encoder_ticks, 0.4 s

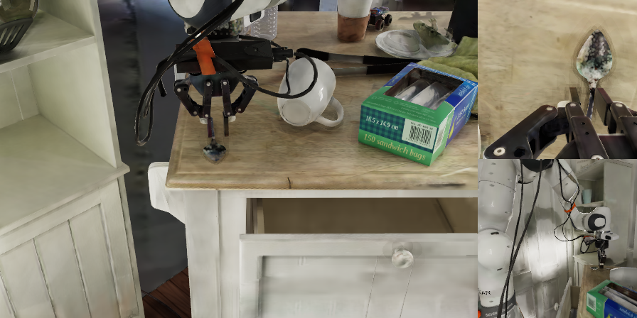R joints 5 14 -9 -125 3 138 38, 557 -34 28, -1 -1 -100, 68 74 -1, 24. Camera 20 538 485, 54 -63 -55, -76 -65 0
2106,2207,1951,631,2085,3624,2484,24

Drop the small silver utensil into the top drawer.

2103,2242,1956,642,2099,3652,2484,24
